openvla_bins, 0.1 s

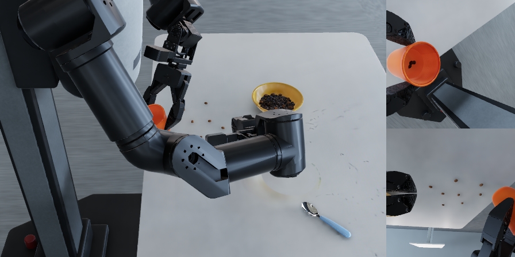R 112 -6 1341, -22 -14 97, -11 -98 -17, 0. L -100 -11 1335, -33 92 20, -82 -38 43, 61. Camera 943, 0 -76 -66

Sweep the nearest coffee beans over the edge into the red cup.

128 127 131 126 126 124 0 123 127 130 125 116 121 58
